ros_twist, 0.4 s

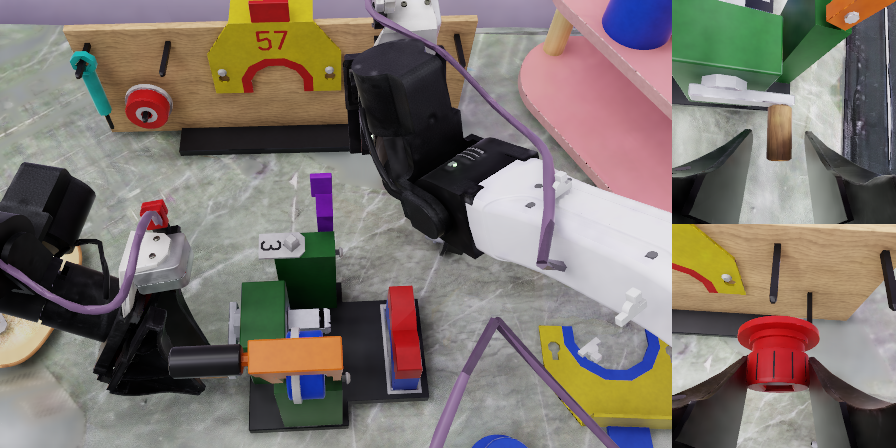R 472 -59 170, 92 6 -39, 8 -100 4, 46. L 205 131 108, -12 -87 -48, -94 -5 33, 44. Camera 5 -10 706, 51 1 -86, 1 -100 -1

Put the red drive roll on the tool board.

right_twist: {linear: {x: 0.004, y: 0.006, z: -0.001}, angular: {x: 0.01, y: 0.01, z: 0.00}}
right_gripper: {position: 0.034}
left_twist: {linear: {x: 0.000, y: 0.000, z: 0.000}, angular: {x: 0.00, y: 0.00, z: 0.00}}
left_gripper: {position: 0.044}
